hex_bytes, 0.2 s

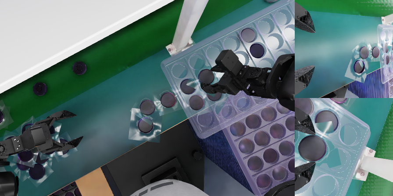R 230 761 136, -34 91 24, 59 0 81, 64. L -253 707 -54, 60 77 21, 32 0 -95, 74. Camera 794, -1 100 7, 100 1 0

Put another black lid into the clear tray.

8418027938027F77FE344800800800800800800309
